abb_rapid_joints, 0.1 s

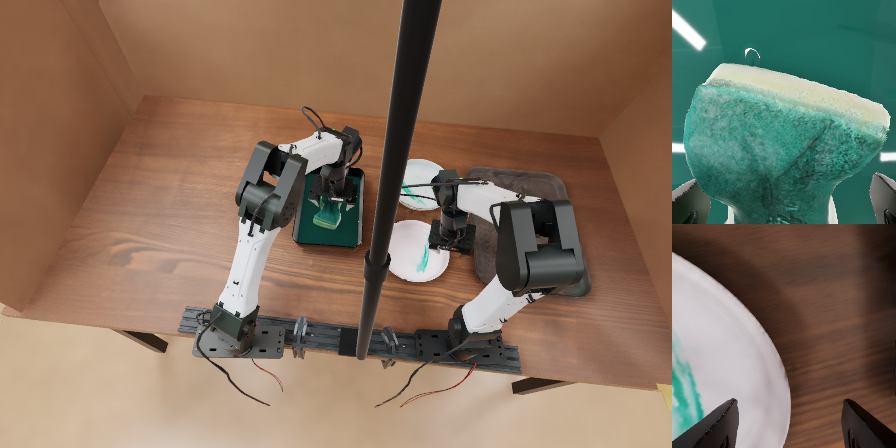R joints 6 92 50 -52 13 24, 235 -259 50, -5 -23 -97, -28 -93 23, 50. L joints -28 131 100 -60 -1 -21, 385 46 31, 0 0 -100, -13 -99 0, 78. Camera -185 49 870, 52 -1 -86, 2 -100 2
T_ROB_R: MoveAbsJ [6.4,92.4,49.8,-51.9,13.1,23.6], vmax, fine, tool0;
T_ROB_R: g_MoveTo 49.9;
T_ROB_L: MoveAbsJ [-28.1,130.6,99.9,-59.6,-0.7,-20.7], vmax, fine, tool0;
T_ROB_L: g_MoveTo 78.1;

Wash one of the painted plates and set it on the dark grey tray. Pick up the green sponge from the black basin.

T_ROB_R: MoveAbsJ [5.8,93.7,46.6,-49.1,12.1,25.0], vmax, fine, tool0;
T_ROB_R: g_MoveTo 49.8;
T_ROB_L: MoveAbsJ [-28.0,130.7,98.4,-59.1,-1.1,-20.2], vmax, fine, tool0;
T_ROB_L: g_MoveTo 77.3;
